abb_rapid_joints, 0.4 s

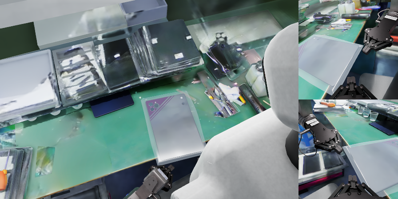R joints -42 47 -37 -116 -5 -12 -3, 155 -18 25, 53 77 -36, 84 -55 6, 0. L joints 37 57 27 -111 -6 -23 -20, 177 79 25, 30 -89 -34, -95 -28 -12, 0. Camera -5 251 846, 47 -23 -85, -45 -89 0
T_ROB_R: MoveAbsJ [-42.5,46.7,-36.7,-116.5,-4.9,-11.9,-2.6], vmax, fine, tool0;
T_ROB_R: g_MoveTo 0.0;
T_ROB_L: MoveAbsJ [37.4,57.2,26.7,-111.4,-5.9,-23.5,-19.5], vmax, fine, tool0;
T_ROB_L: g_MoveTo 0.0;

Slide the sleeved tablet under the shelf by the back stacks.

T_ROB_R: MoveAbsJ [-39.8,45.8,-36.3,-114.1,-3.1,-12.4,-0.7], vmax, fine, tool0;
T_ROB_R: g_MoveTo 0.5;
T_ROB_L: MoveAbsJ [33.4,54.3,28.0,-108.5,-6.1,-22.8,-22.1], vmax, fine, tool0;
T_ROB_L: g_MoveTo 0.5;
